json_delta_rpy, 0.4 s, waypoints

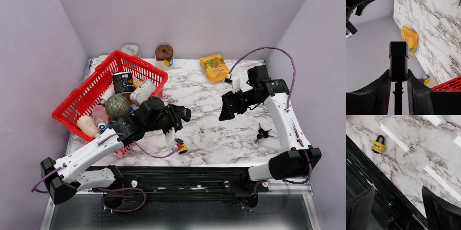R 257 -188 231, 18 59 -79, 61 -70 -38, 77. L 226 10 289, 32 -81 -49, -15 47 -87, 24. Camera -151 56 973, 47 -2 -88, 0 -100 2

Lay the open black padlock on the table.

{"right": {"position": {"x": -22.8, "y": 84.9, "z": 76.5}, "rotation": {"roll": 8.7, "pitch": -17.3, "yaw": 25.2}, "grip": 0.76}, "left": {"position": {"x": 0.1, "y": -0.1, "z": 0.2}, "rotation": {"roll": -0.1, "pitch": -0.1, "yaw": 0.0}, "grip": 0.00}}
